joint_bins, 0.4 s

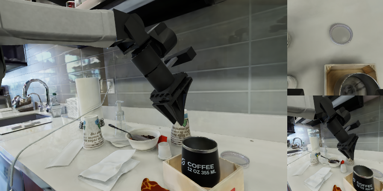R joints -13 104 106 -53 5 -1, 427 -119 168, 59 -23 -77, -27 -96 9, 26. Camera 118 -324 272, 69 72 -9, 72 -69 -7

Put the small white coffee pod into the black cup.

154 149 119 132 120 130 201
